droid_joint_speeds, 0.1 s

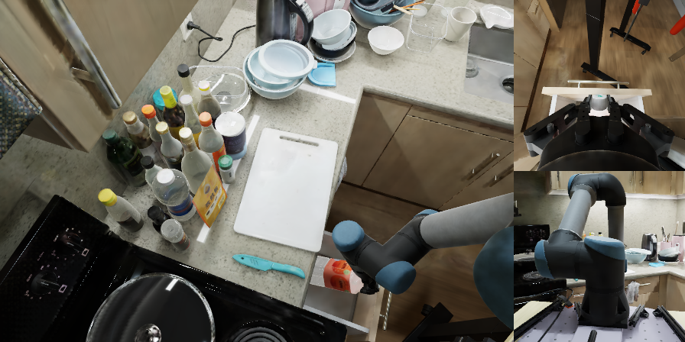R joints -183 -38 115 -138 -103 150, 400 59 -122, -48 -20 -86, -49 87 7, 30. Camera 495 427 901, 36 -29 -88, -64 -76 -1

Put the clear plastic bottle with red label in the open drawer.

[-0.14, 0.49, 0.07, -1.14, 0.42, -0.21, 1.00]
